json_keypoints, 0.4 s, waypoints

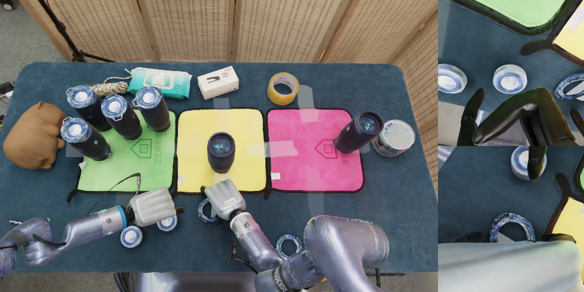R 348 7 34, -22 40 -89, 88 48 -1, 79, tips -11 84 132, -20 148 143, -27 81 91, -40 84 74, -56 80 64. L 318 138 45, -33 -17 -93, 45 -89 0, 79, tips 21 79 134, 33 145 144, 34 79 85, 49 83 74, 61 81 59. Camera 229 -18 865, 35 1 -94, 3 -100 0
{"right": {"points": [375.0, -41.3, 140.8, 304.6, -16.7, 34.6, 391.4, 30.1, 33.8], "thumb": [-10.6, 83.8, 131.5], "index": [-19.6, 147.6, 142.7], "middle": [-26.5, 81.1, 90.6], "ring": [-39.9, 83.6, 74.4], "little": [-55.9, 79.6, 64.5]}, "left": {"points": [357.6, 158.3, 156.4, 340.1, 94.1, 45.0, 296.0, 182.6, 44.8], "thumb": [20.9, 79.3, 133.7], "index": [33.4, 144.5, 144.0], "middle": [33.9, 78.8, 84.9], "ring": [48.9, 82.6, 74.4], "little": [61.1, 81.3, 59.0]}}

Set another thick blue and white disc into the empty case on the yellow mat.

{"right": {"points": [373.6, -39.8, 125.4, 300.2, -16.8, 19.2, 393.1, 33.3, 18.3], "thumb": [-10.5, 84.2, 131.3], "index": [-19.7, 146.8, 142.8]}, "left": {"points": [353.9, 157.2, 133.2, 335.9, 93.2, 21.7, 292.1, 181.8, 21.7], "thumb": [20.9, 79.7, 133.4], "index": [33.5, 144.1, 144.0]}}
